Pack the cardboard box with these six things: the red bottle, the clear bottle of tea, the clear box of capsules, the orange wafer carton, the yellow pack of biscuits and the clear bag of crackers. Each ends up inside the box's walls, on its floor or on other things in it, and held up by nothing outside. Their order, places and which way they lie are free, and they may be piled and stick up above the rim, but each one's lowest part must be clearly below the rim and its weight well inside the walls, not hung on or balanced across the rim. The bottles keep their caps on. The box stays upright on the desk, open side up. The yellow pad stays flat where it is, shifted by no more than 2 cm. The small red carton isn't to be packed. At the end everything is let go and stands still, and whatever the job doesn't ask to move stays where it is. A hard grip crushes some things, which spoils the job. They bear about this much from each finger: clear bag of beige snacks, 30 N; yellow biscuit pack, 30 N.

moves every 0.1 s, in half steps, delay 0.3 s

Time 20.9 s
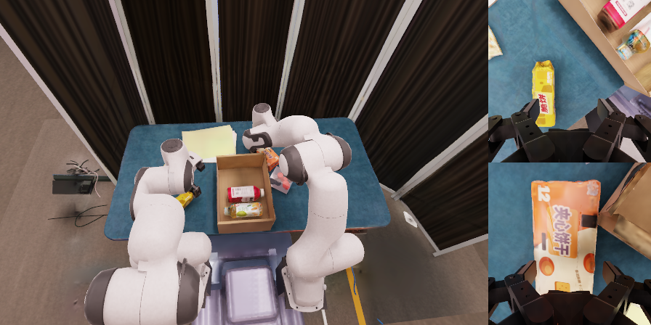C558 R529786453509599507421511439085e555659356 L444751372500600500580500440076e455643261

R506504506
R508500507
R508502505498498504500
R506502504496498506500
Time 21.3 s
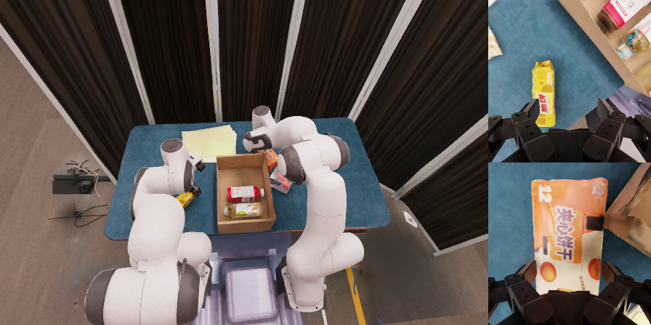C558 R530788455510599507421512440085e555660357 L444751372500600500580500440076e455643261

R508504505493500508500
R506504504491500507500
R502504502491500509500
R502504502493500510500
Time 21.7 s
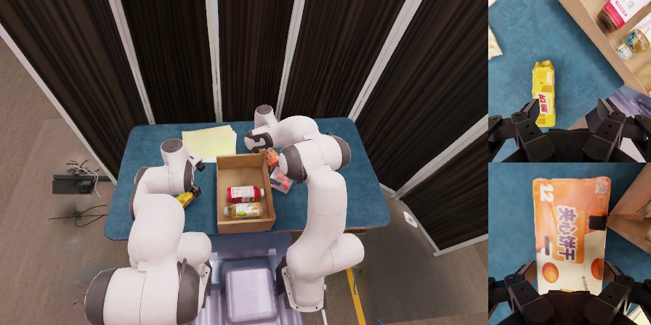C558 R532789456507600505421509439085e556661359 L444751372500600500580500440076e455643261

R502506502493500510500
R500504500496500506500
hold
hold
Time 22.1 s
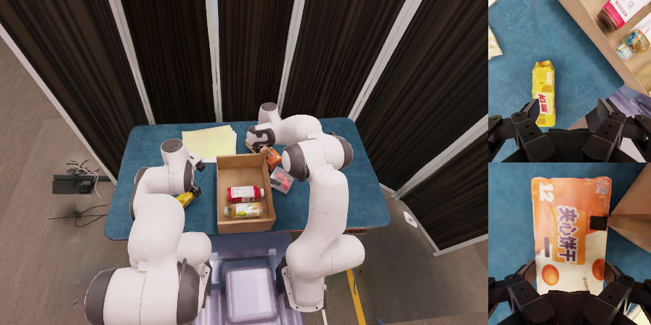C558 R532790456501600500421501439085e559663360 L444751372500600500580500440076e455643261

hold
R498500498500498500460
R498500498500498500460
R498500498500500500460
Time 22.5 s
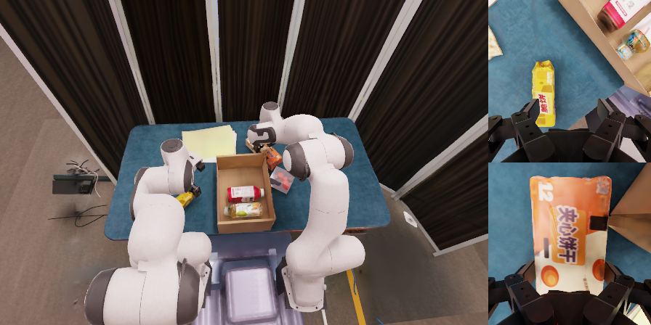C558 R532790456500600499421500439085e559663361 L444751372500600500580500440076e455643261

R500502498500500500460
R500502498500500500460
R500502498500500500460
hold
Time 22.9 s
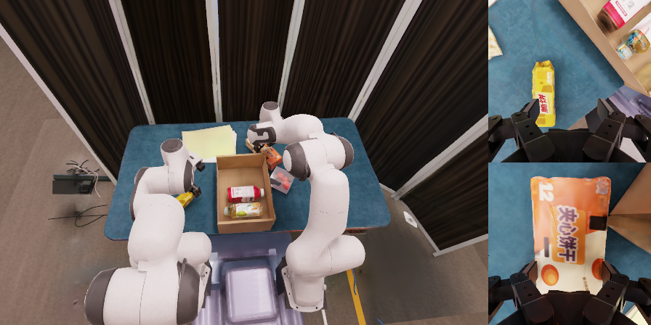C558 R532789456500600500421500439077e560663360 L444751372500600500580500440076e455643261

hold
R504480502
R508456505
R515412509
R519380511
R516368505498494500490
R510372499498490500490
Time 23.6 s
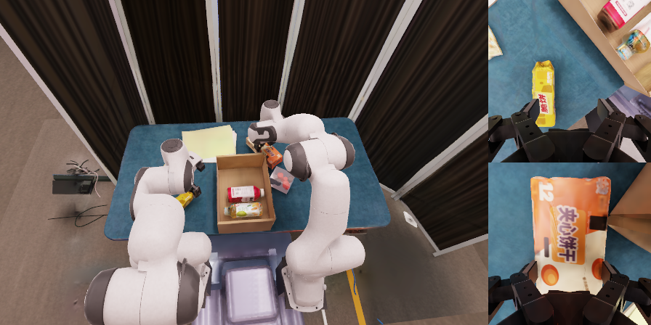C558 R534782457500600500421500439077e560660358 L444751372500600500580500440076e455643261

R493380479500480500490
R484382467500474502490
R462402435498462502490
R450422418498452500490
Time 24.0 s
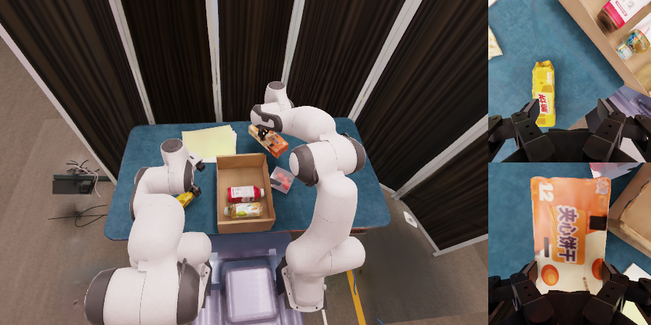C558 R536756458501600500426501432077e562651348 L444751372500600500580500440076e455643261

R435460403500448500490
R429480401500448500490
R429494401500448502490
R428496405502448502490
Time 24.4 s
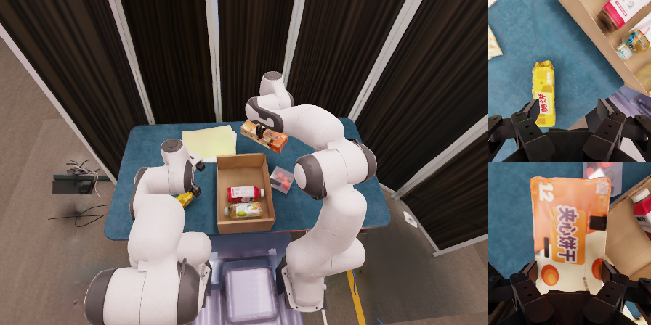C558 R525740442501600499453500412077e562642335 L444751372500600500580500440076e455643261

R432516407502450502490
R436538409502452500490
R454578435500466500490
R469600460500478502490
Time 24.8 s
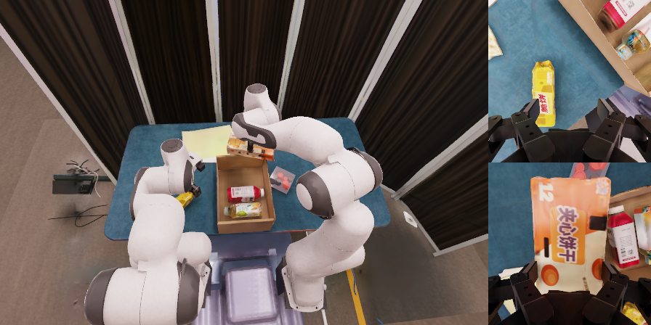C558 R509741422501600500491500400077e560638324 L444751372500600500580500440076e455643261

R491612489502490500490
R498614502
R500598504
R500586504
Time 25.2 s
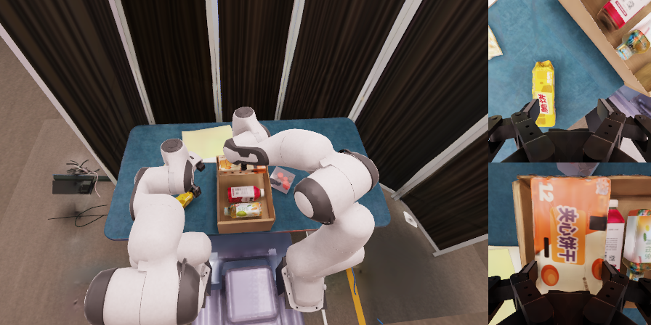C558 R502761411500600499509499400077e557639325 L444751372500600500580500440076e455643261

R502568506
R502558506
R502540506
R500530504
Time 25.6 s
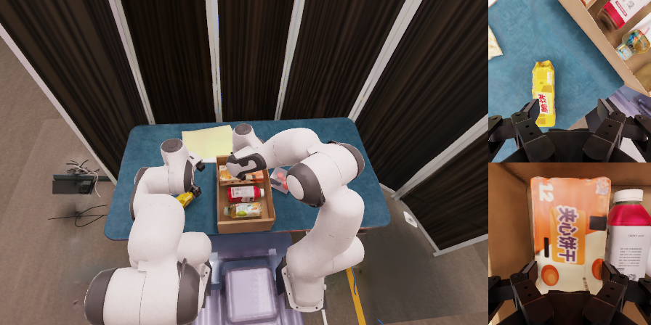C558 R502781411500600499509499400077e555644337 L444751372500600500580500440076e455643261

R500510506
R500500506
R500498506
R502498504
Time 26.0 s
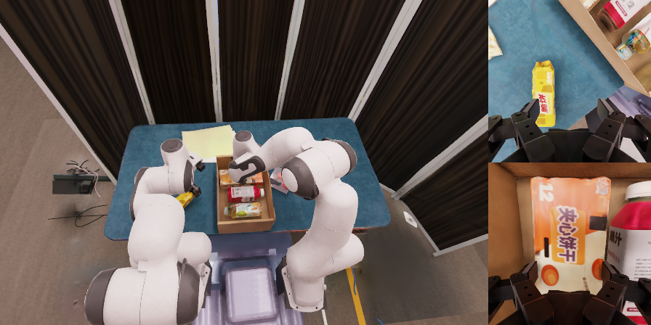C558 R502788411500600500509500400077e553647342 L444751372500600500580500440076e455643261

R502498504
R500498502
R500498502
hold
hold
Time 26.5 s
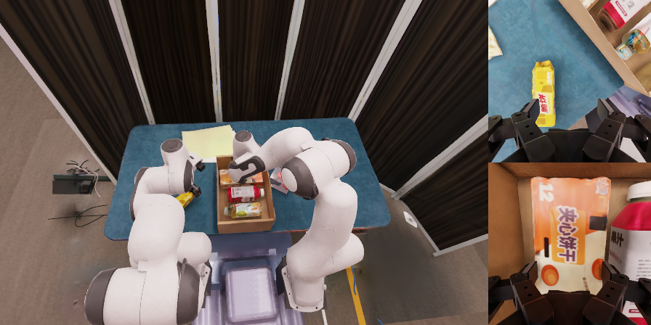C558 R502788412501600500509500400077e553648342 L444751372500600500580500440076e455643261

hold
hold
hold
R500498500500500500514
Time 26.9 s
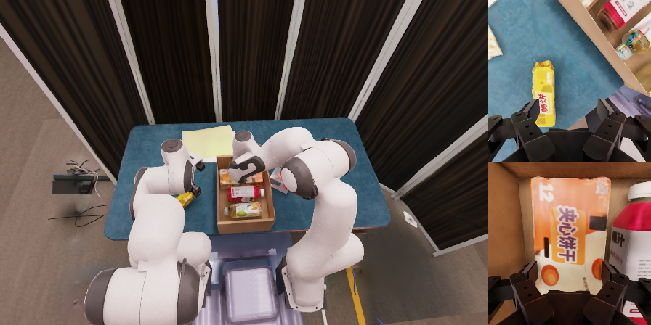C558 R502788412501600500509500400077e553648342 L444751372500600500580500440076e455643261

R500496500498500500508
R500494498498500500508
R500492498
R500492498
R500492498
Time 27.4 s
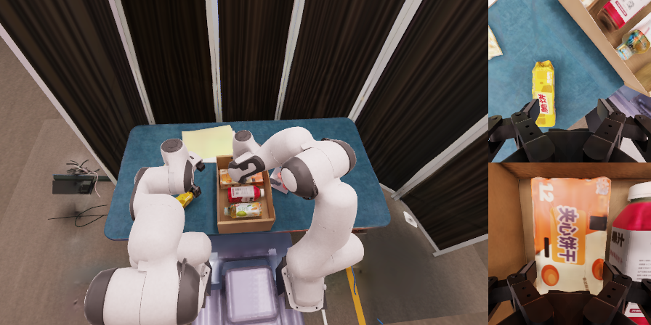C558 R502788412501600500509499400085e553648342 L444751372500600500580500440076e455643261

R500492498
R500494498
hold
hold
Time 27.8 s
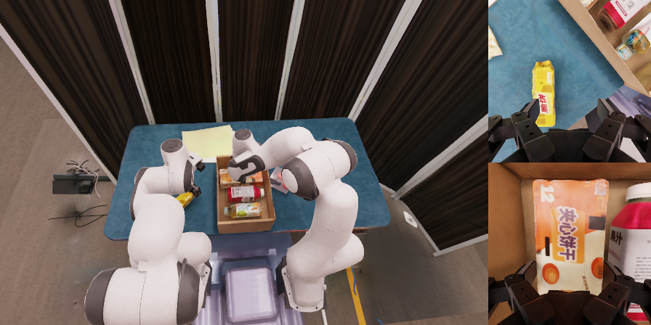C558 R502786412501600500509500400085e553647341 L444751372500600500580500440076e455643261

hold
hold
hold
hold
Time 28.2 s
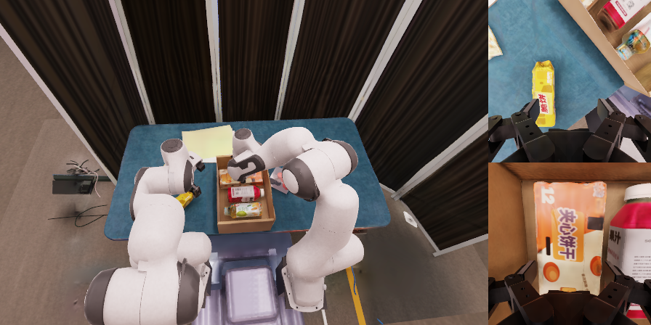C558 R502785412501600499509499400085e554646340 L444751372500600500580500440076e455643262

R500478500 L488516501
R500454500 L474534502
R514414499500502500500 L454560503
R524394496500506500500 L443572506
R552396496500514500500 L443574506
R571408495500520500500 L445570506
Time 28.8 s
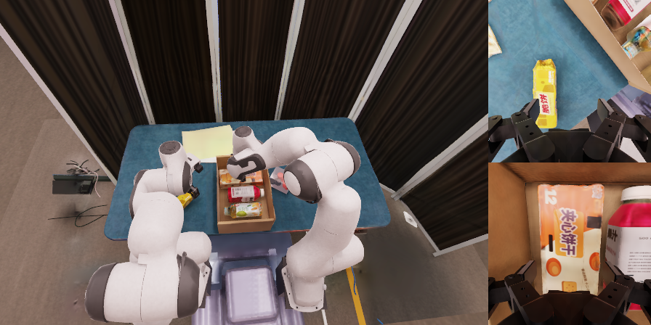C558 R502777412500600500508500400085e556643334 L440758372501600500580499440076e454640268

R594432496500526500500 L453556507
R607446495500528500500 L460550505
R615466494498530500500 L470536504
R615478494498532500500 L476530504
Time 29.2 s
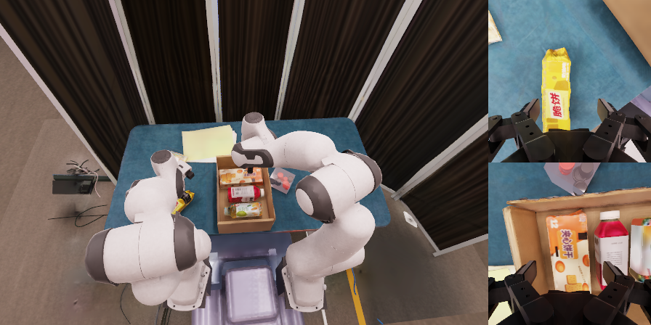C558 R516757412500600500494500400085e561637319 L429772373501600500580499440076e451635285

R612488498500534500500 L486512503
R608494497500532500500 L494504502
R594498496500526500500 L500496502
R582498498500524500500
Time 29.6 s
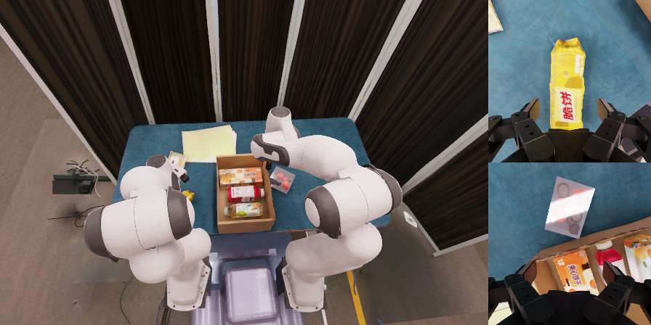C558 R540752412500600499470499405085e565634310 L424779373501600500580499440076e448633296

R558498498500518498500
R546498497502514498500
R524498498502506498500
R510498497
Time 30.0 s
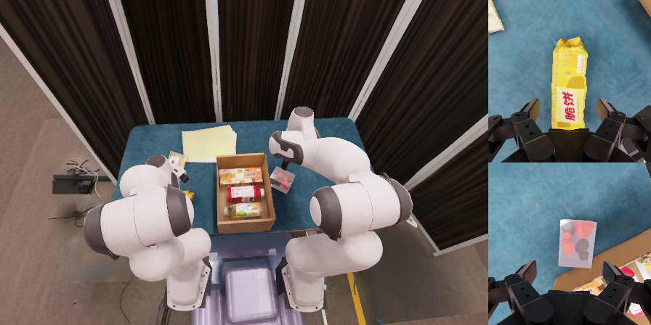C558 R558752411500600499454499411085e567634307 L424779373500600500580500440076e447633297

R498498498
hold
hold
hold
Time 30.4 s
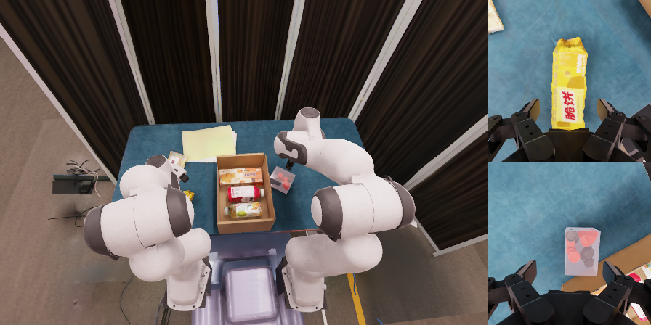C558 R561752411500600500452500413085e568633306 L424779373500600500580500440076e447633296

L500518498
L498536498
L498552498500502500500
L496554502
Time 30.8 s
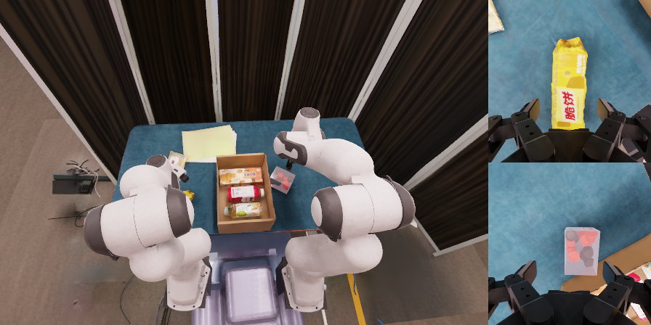C558 R561752411500600500451500413085e568633306 L424779373500600500580500440076e446633299

L496548502
L496546502
L496536502
L496528502
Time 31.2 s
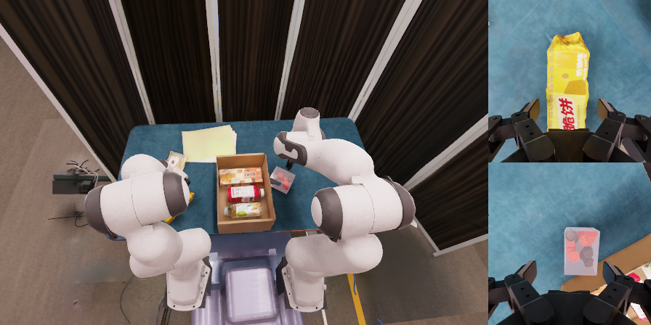C558 R561752411500600500451500413085e568633306 L424789373500600500579499439076e442634311

L496512502500500502477
L498504500500500502477
L498498502500500500480
L498496500500500498489
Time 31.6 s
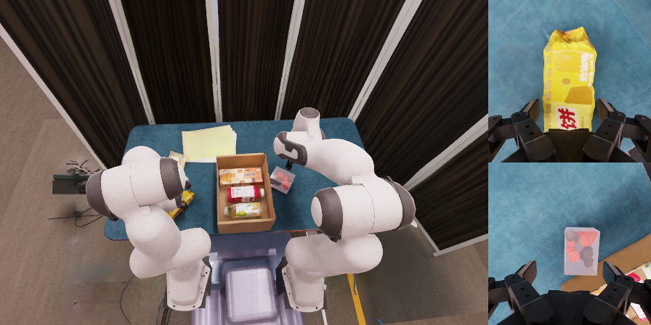C558 R561752411500600500451500413085e568633306 L424795373500600499579499439073e439636319

hold
hold
hold
hold
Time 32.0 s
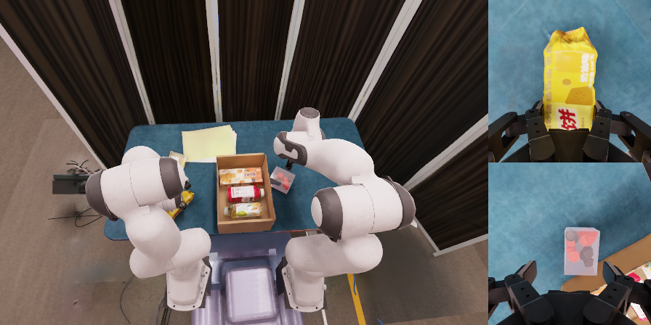C558 R561752411500600500451500413085e568633306 L424795373500600499579499439053e439636319

L500476500
L500450500
L508408499500502500500
L516388499500504500500
L540382501500510500500
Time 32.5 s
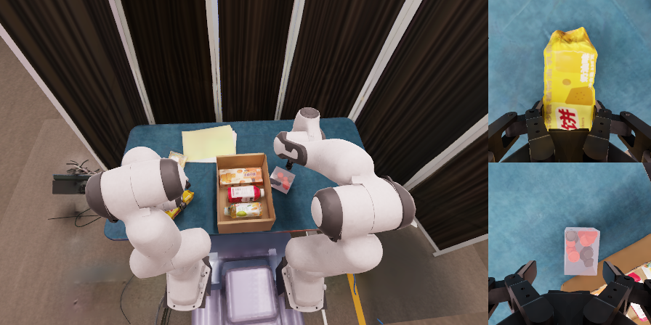C558 R561752411500600500451500413085e568633306 L423790374500600500579500439053e442635311

L556390504500514500500
L584410510498522500500
L597424515498526500500
L564462508498516498500
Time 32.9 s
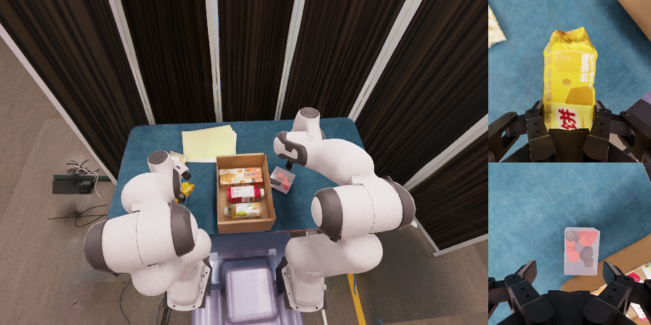C558 R561752411500600500451500413085e568633306 L430767374500600500575500433053e451635283

L516492501
L486508497
L496504502
L502498504
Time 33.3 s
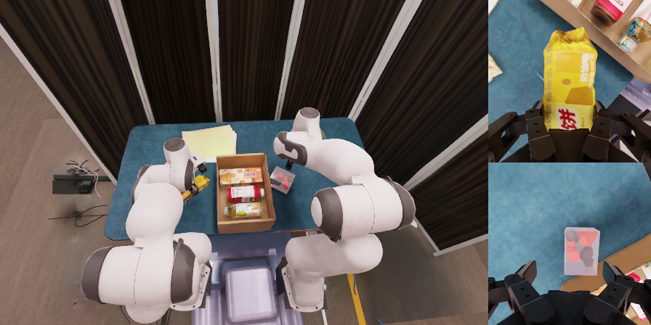C558 R561752411500600500451500413085e568633306 L443757375500600499566499425053e452639271

hold
hold
hold
hold
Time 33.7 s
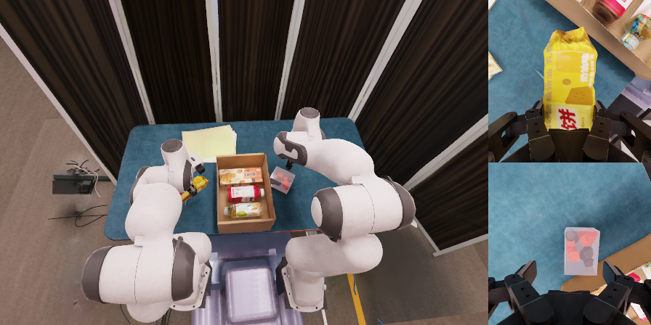C558 R561752411500600500451500413085e568633306 L442757376500600500566499425053e452639270

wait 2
L508478501500502502500
L518456503500506502500
L564446506500518500500
L600456509500528500500
L629478513500532498500
L627488517500532500500
L627498519498534498500
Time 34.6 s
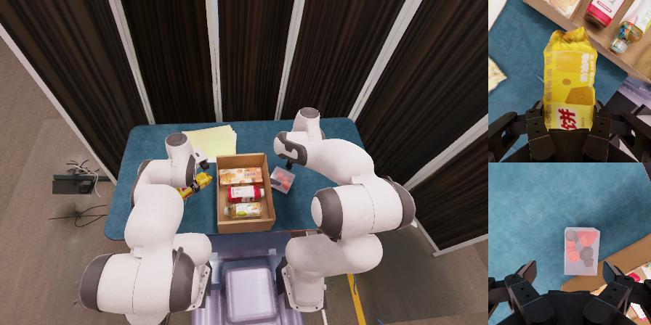C558 R561752411500600500451500413085e568633306 L454748377500600500556500417053e451639268

L629500519500536498500
L627510519500536498500
L623520517500534500500
L601556515498528500500
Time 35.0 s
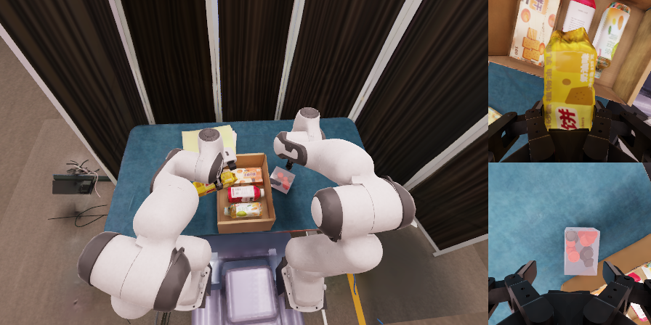C558 R561752411500600500451500413085e568633306 L480747381500600500533500405053e449637276

L581582514500522500500
L541598509500512500500
L522592506
L502574504
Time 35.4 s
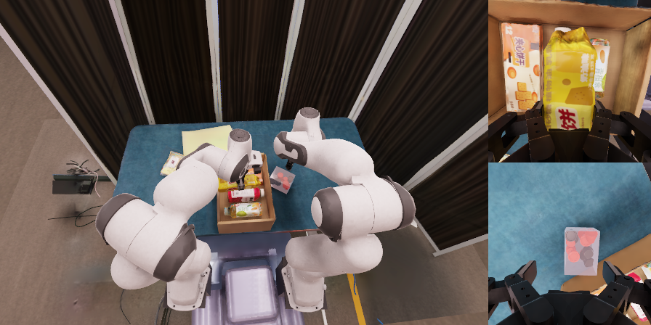C558 R561752411500600500451500413085e568633306 L502757384500600499511499401053e452634294

L500562502
L502542498
L502530500
L500514500
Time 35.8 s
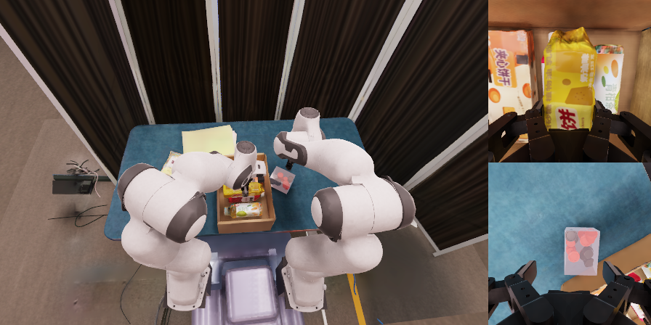C558 R561752411500600500451500413085e568633306 L504774384500600499510499400053e456635310

L500504500
hold
hold
hold
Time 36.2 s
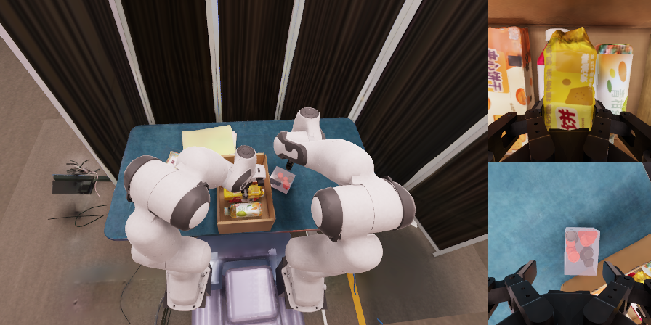C558 R561752411500600500451500413085e568633306 L505778384500600499510499400053e457636315

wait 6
L500500500500500500514
L500500500500500500514
L500498500500500500512
hold
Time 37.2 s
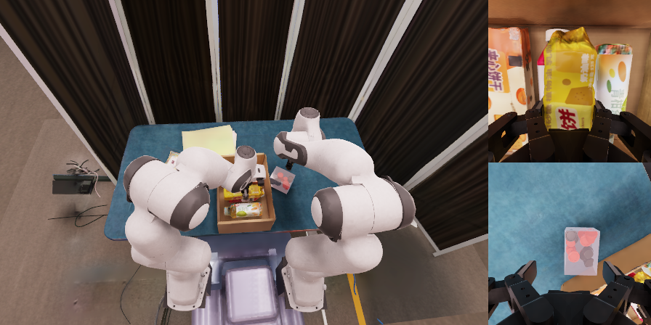C558 R561752411500600500451500413085e568633306 L505778384500600499510499400056e457636315

hold
hold
hold
hold
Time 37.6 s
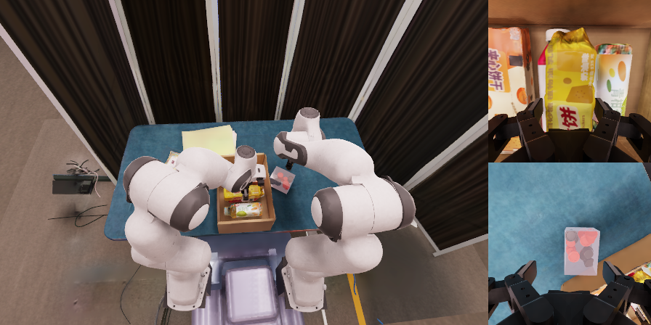C558 R561752411500600500451500413085e568634306 L505777384500600499510499400068e456635312

R494520498 L500476500
R486540495 L498454500
R476568492 L479416509500504496471
R472580494 L463402515500504494471
R474574494 L430414531499506488474
R478562494 L411436538497510486483
R484544497 L397462547497510482492
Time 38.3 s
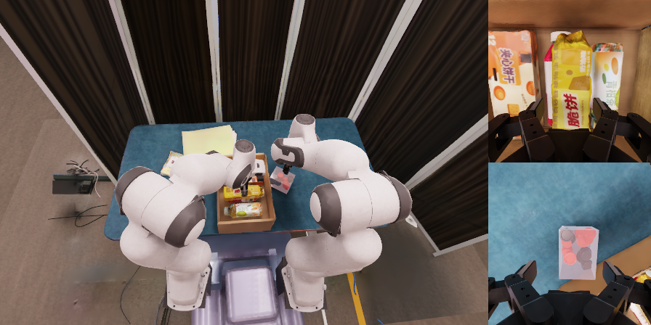C558 R557763409500600500451500413085e567634311 L501763386502600500508500400056e454634303

R486536497 L394472549499510482500
R492520499 L396482549499510480500
R496506502 L394488551497510480500
L394496555497512480500
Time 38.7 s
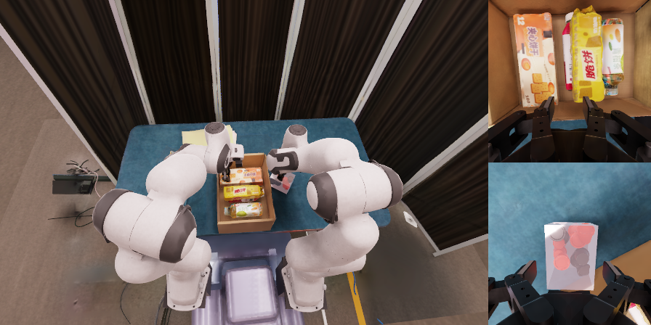C558 R554774408501600500451500413085e567636318 L480753395513599499501499400038e449633296

L396500555497512480500
L396500553499510480500
L392498553499510482500
L394496553499512482500
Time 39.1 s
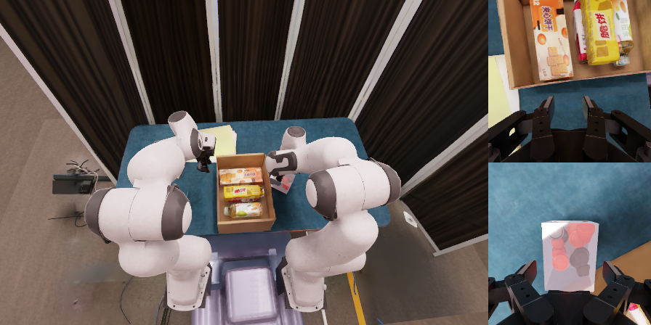C558 R553774408500600501451501413085e567636320 L458752406527596496494498400038e444634304

L398498553497512482500
L410500548497510482500
L421498543499508486500
L440496532499506490500
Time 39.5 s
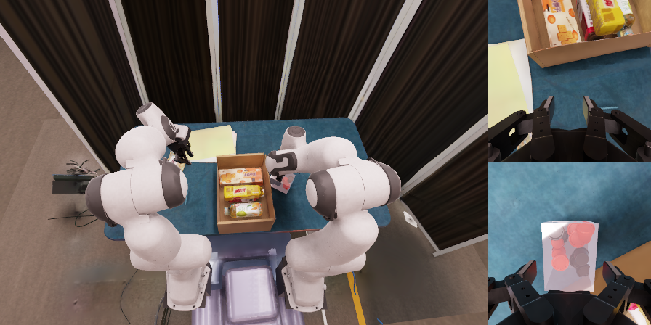C558 R553774408501600500451500413085e567636320 L435751416539592494486499401038e440636318

L450496525499504492500
L475500512498504494500
L492500505
hold
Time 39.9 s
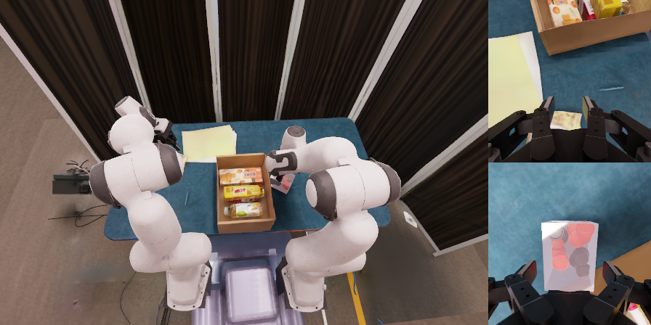C558 R553774408501600500451500413085e567636320 L422751423547588491481500402038e436640330

hold
hold
hold
hold
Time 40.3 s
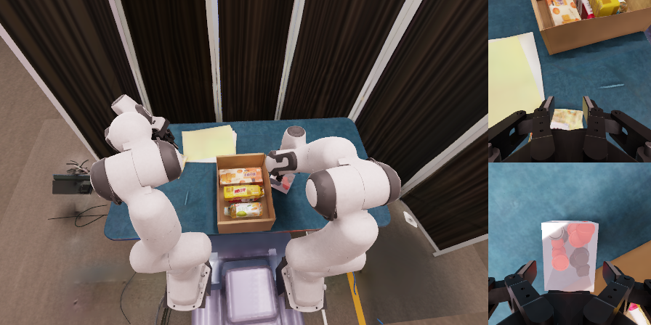C558 R553774408501600500451500413085e567636321 L421751424548587490480500402038e435641333

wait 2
R500518500
R502534500
R502540502
R502530502
R502520502
R502520500
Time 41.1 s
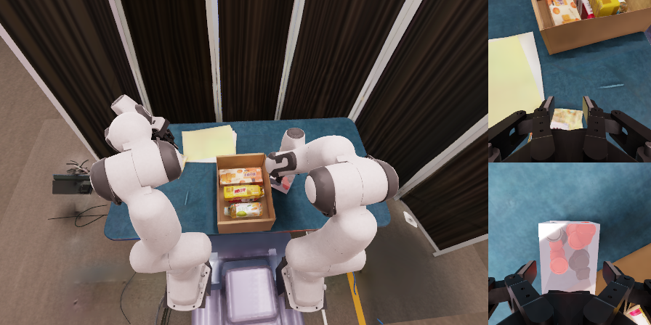C558 R553780408500600500451500413085e567637324 L421751424548587490480500402038e435641332

R502524500
R502524500
R500512502500502500460
R500502502500502500460
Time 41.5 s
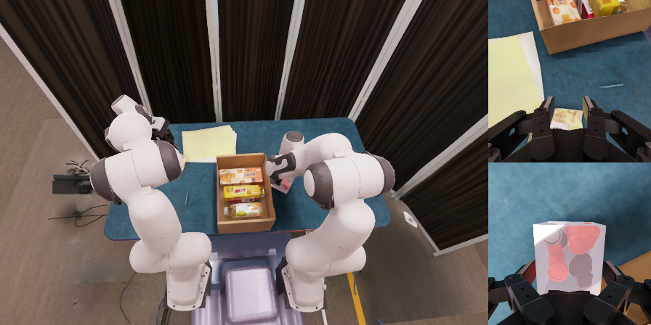C558 R553784408500600500451500413085e567639328 L421751424548587490480500402038e435641332

R500496502500500500460
R500496498500500500460
R500498498500500500460
R500498498500500500460
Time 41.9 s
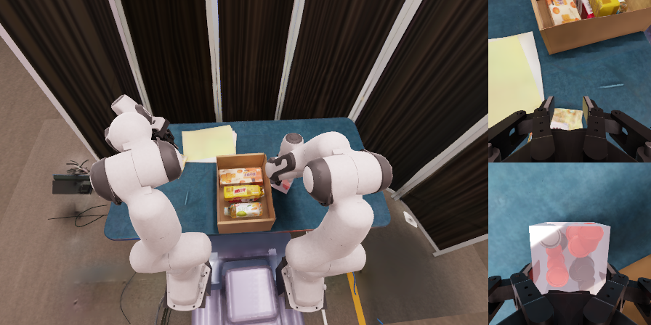C558 R553786408500600499450500413076e567640330 L421751424548587490480500402038e435641332

R502498498
hold
hold
hold
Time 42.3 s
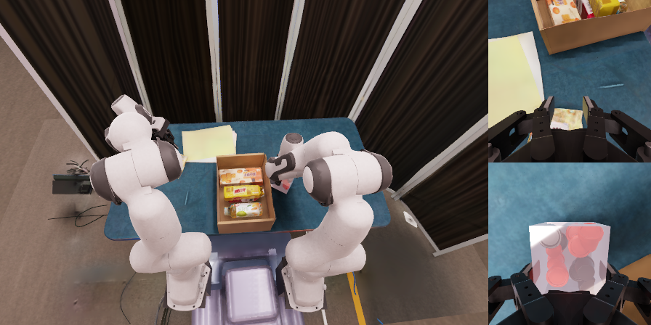C558 R553786408500600499450500413076e567640330 L421751424548587490480500402038e435641332

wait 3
R506474502
R512450503
R522408502
R526390500
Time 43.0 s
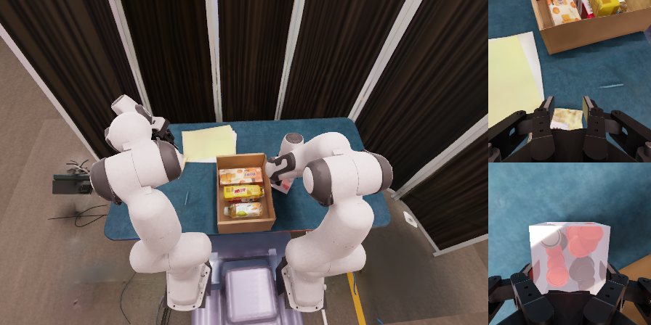C558 R553785408500600499451500413076e567638327 L421751424548587490480500402038e435641332

R524378496500498500490
R519376493500496500490
R494384476498490500490
R473390460498484500490
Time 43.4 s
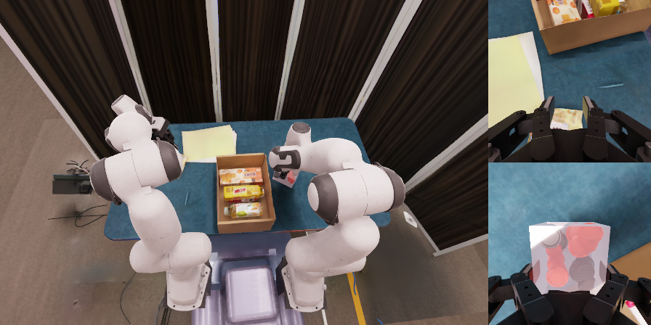C558 R558763409500600500451500413076e567635311 L421751424548587490480500402038e435641332

R436422437498476500490
R419446426500472500490
R405482419500470500490
R405494421500470500490
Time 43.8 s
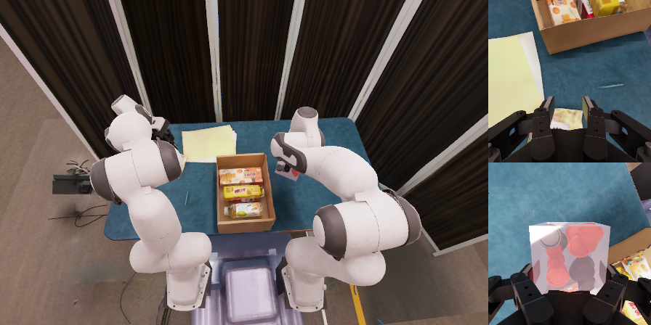C558 R553740401500600500462500407076e568634292 L421751424548587490480500402038e435641332

R405502423500472500490
R405500425500472500490
R405512425500472500490
R407524425500472498490
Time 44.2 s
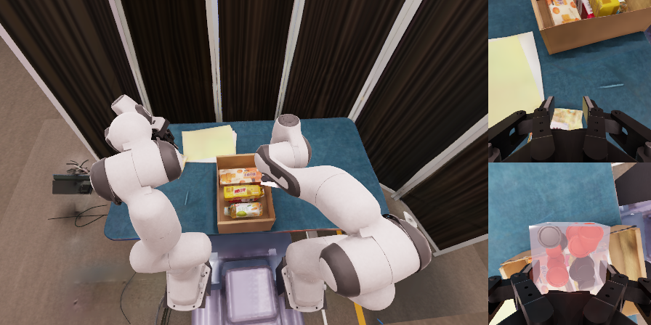C558 R532738384500600499484499401076e569636278 L421751424548587490480500402038e435641332

R424560441502478498490
R441584456502484500490
R469600480500490500490
R484596495
